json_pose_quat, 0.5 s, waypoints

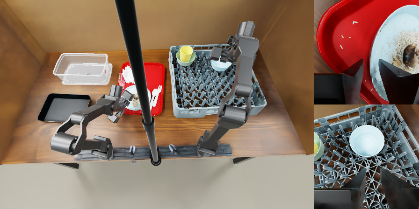R 389 -379 267, 54 -19 -82, -33 -94 0, 20. L 266 171 32, 44 -14 -89, 69 -58 43, 22. Camera -181 -22 859, 48 0 -87, -2 -100 -2
{"right": {"position": [0.389, -0.379, 0.267], "rotation": [0.051, 0.941, -0.162, 0.294], "gripper": 0.020}, "left": {"position": [0.266, 0.171, 0.032], "rotation": [0.164, 0.873, 0.426, 0.170], "gripper": 0.022}}

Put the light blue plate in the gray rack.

{"right": {"rotation": [0.050, 0.941, -0.162, 0.294]}, "left": {"position": [0.271, 0.168, 0.019], "rotation": [0.164, 0.873, 0.426, 0.169], "gripper": 0.000}}
